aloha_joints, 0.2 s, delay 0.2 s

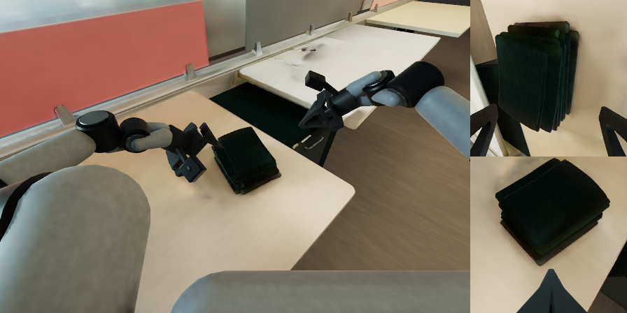R joints -25 50 -13 -122 15 43 -69, 538 -114 201, 16 69 -71, 98 -22 1, 0. L joints -8 76 -7 -129 -23 -36 -48, 462 146 153, 27 -57 -78, -34 70 -63, 89. Torso joints 559. Base. Camera 65 62 546, 71 2 -70, 1 -100 -2
[-0.146, 1.320, -0.126, -2.259, -0.399, -0.629, -0.831, 0.99, -0.429, 0.879, -0.225, -2.129, 0.268, 0.756, -1.207, 0.00, 0.559, 0.000, 0.000, 0.000]

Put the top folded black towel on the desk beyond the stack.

[-0.146, 1.320, -0.126, -2.259, -0.399, -0.628, -0.831, 0.99, -0.429, 0.879, -0.225, -2.129, 0.268, 0.756, -1.207, 0.00, 0.559, 0.014, 0.015, -0.019]
